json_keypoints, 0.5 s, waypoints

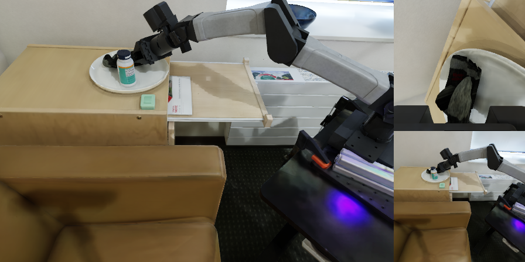R 683 255 178, 80 -2 -59, -59 0 -80, 22. Camera 18 627 598, 48 -51 -72, -68 -73 7
{"arm": {"points": [586.8, 258.0, 249.5, 695.7, 255.4, 194.9, 670.9, 255.5, 161.4]}}

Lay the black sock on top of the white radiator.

{"arm": {"points": [581.3, 266.2, 281.3, 690.2, 262.8, 228.0, 670.1, 262.7, 198.8]}}
